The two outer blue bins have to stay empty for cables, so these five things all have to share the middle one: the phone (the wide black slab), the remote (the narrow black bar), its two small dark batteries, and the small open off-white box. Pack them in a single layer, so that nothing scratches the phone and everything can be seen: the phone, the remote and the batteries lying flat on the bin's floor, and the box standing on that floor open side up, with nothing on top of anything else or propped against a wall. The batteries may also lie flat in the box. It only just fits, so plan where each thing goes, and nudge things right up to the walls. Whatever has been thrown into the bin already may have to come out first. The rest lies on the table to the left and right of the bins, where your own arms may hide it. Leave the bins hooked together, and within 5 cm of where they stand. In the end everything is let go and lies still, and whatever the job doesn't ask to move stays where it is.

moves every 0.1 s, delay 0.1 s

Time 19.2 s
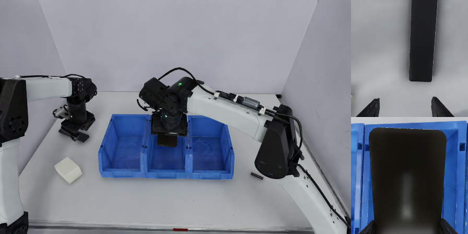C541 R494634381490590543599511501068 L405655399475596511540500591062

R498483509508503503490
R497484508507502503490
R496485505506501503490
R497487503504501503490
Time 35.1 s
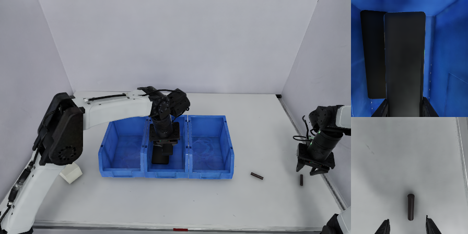C541 R613661359500600499591499459042 L494652384511596524599488500038

R502519497 L526497518505500477490
R502515497 L524495517505500479490
R501513496 L521492515504500482490
R501513494 L518491513504500484490
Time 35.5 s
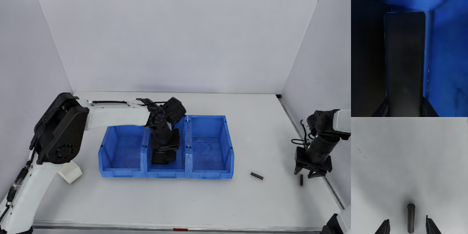C541 R613665360500600499591499459042 L497661385523594524597476499038

R501514494 L516490513503500486490
R500513493 L513491512503499488490
R500513493 L512491512503499490490
R500510493 L510491510502499491490
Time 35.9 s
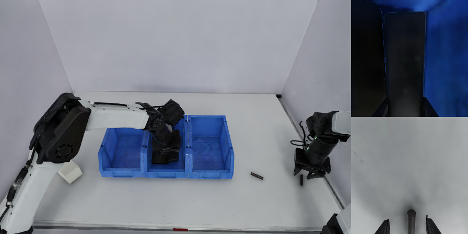C541 R613667360500600500591500459041 L499663386530592525595470499038

R500509493 L508493510502499492490
R500508493 L507496509501499493490
R500507493 L505499510501499494490
R500507492 L505498510501499495490
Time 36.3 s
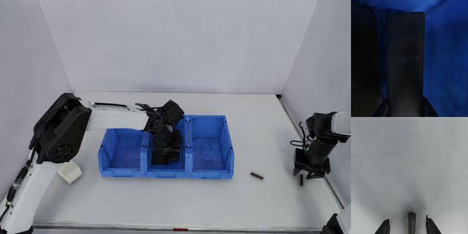C541 R613668360500600500591500459041 L500663387532591526594467498038

R500507492 L505499509501499495490
R500506493 L505499507500499496490
R501504496 L504499507500499496490
L504500506500499496490
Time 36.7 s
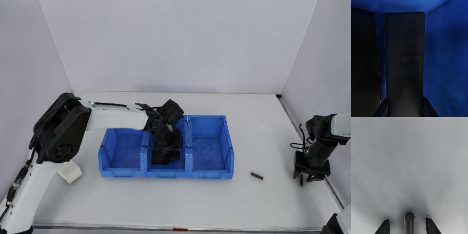C541 R613669358500600499591499459041 L501663387533591527594466498038

L504500506500499496514
L504500506500499496507
L503500504500499497505
L501501501
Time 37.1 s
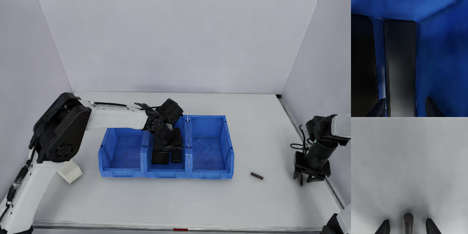C541 R613670358500600499591499459041 L501662389535590527593464499046

hold
L500502498
L499502498
L499502498
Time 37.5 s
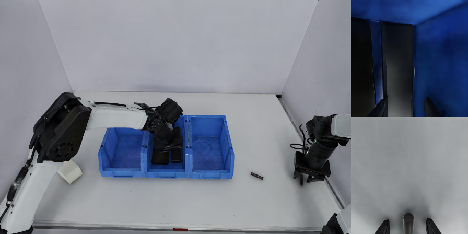C541 R613670358500600499591499459041 L502662389537589527593462499045

L499502498
L499502498
L499502498
L499502498
L499502499
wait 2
R500500500500501500460 L496493497
R500500500500501500460 L493486494
R500500499500501500475 L491472492
R499500499500500500491 L489458489
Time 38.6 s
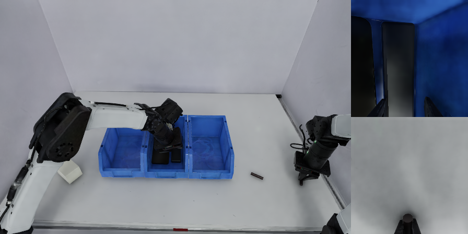C541 R613670358500600499591500459009 L501663389536589527593463500045

R499500499500500500491 L492449491
R499500499500500500491 L494435493503501498500
L497428494504500497500
L499424495504500497500
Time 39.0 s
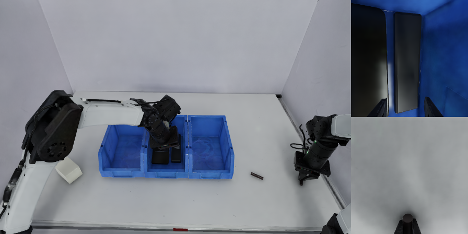C541 R613670358500600499591500459009 L498657385533591524594466501045

L501433497504500496500
R494494499 L489437495503502498500
R489487500500499501491 L477443492501504501500
R485482500 L470443490500506502500
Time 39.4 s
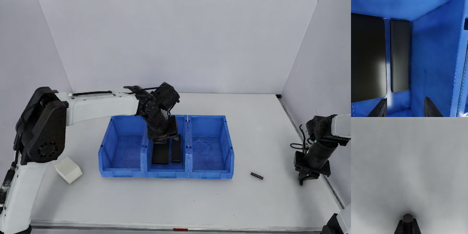C541 R613670358500600499591500459009 L496645384533592523594466501045

R478472501501498502491 L463448492500509503540
R474463504502498503491 L456456493500510504540
R471456506502498503491 L451466492499512505534
R478462508503500503491 L461475491499510504510
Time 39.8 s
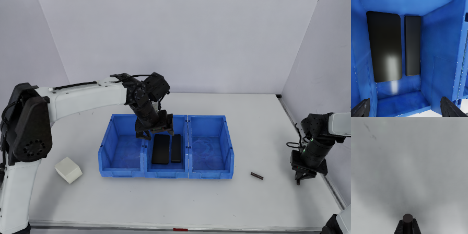C541 R608665357499600498592500462009 L487637382530594519596471497085

R476461506502500503491 L457483489498511507506
R474460503501500504491 L458485487497512507500
R468454504501499504491 L453484485496513507500
R473459505502499504491 L461482487498511505500
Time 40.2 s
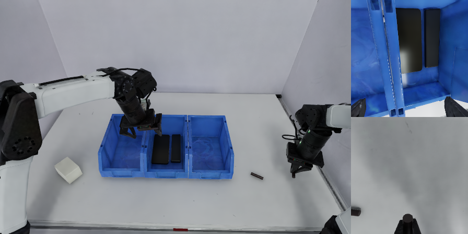C541 R602658358497600499593502463009 L476636381524596513597477492093

R472460503502499504491 L459481487498511505500
R471460501501499504491 L459482486498513505500
R465456502501498505491 L453483485496514506500
R470461503502499504491 L460484488497511505500
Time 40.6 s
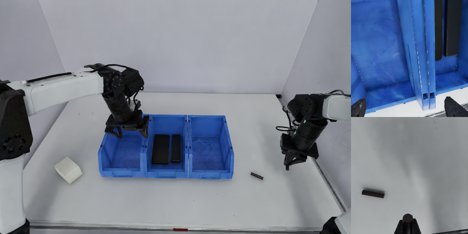C541 R593648360494600499594506466009 L463636379517598506597484484093

R469464501502500505491 L460484487497511505500
R465467499501500505491 L459485484497513506500
R458465501501498506491 L452485483496514507500
R465469502502499505491 L459484487498511506500
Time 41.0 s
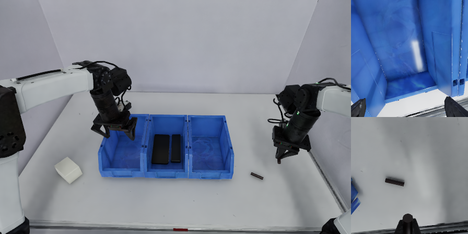C541 R583641361491600500595509469009 L452635377512599500596488476093

R464475502501499505491 L458484487498511507500
R462481501500499505491 L457485486498512508500
R453482503500498506491 L450486484496513509500
R461484504500498506491 L457486486497511508500
